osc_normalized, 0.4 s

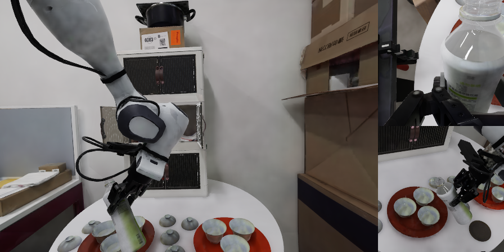R 376 -9 193, -19 53 -82, 97 -5 -25, 56. Camera 25 -382 459, 92 37 -6, 37 -93 -4

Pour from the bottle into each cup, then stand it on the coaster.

[0.270, 0.071, 0.053, 0.103, -0.039, -0.130, 0.64]
